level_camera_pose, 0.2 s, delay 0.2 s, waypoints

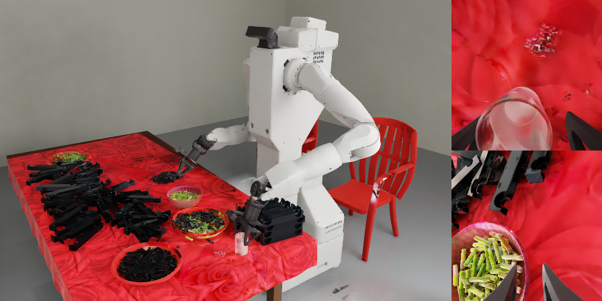R -234 817 1896, -60 67 -44, -28 34 90, 23. L 61 867 1370, -36 91 -19, -45 1 89, 71. Camera 926, 0 34 94, 100 0 0
R442704724440567456472534590023 L515717592464591481455501589071

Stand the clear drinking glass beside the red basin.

R447700725442568455472535589024 L515716591463591480455501589010
